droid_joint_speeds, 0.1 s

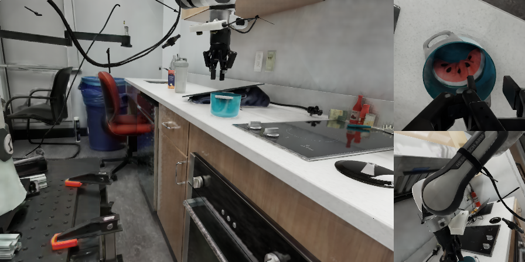R joints 10 27 20 -89 -10 115 9, 615 303 137, 1 0 -100, -40 91 0, 38. Camera 204 -479 170, 39 88 -27, 92 -38 6

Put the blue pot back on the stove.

[0.02, 0.05, 0.01, 0.06, -0.01, -0.02, -0.01, 0.57]
